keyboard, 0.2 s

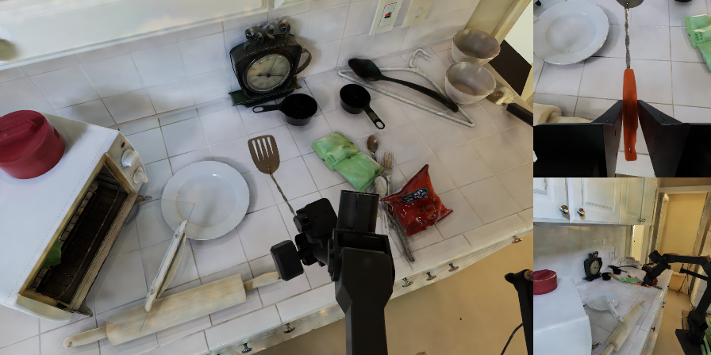R 83 655 239, -27 82 51, 90 4 42, 13. Camera 773, 0 87 49, 100 0 0

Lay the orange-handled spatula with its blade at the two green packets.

> r1 x13
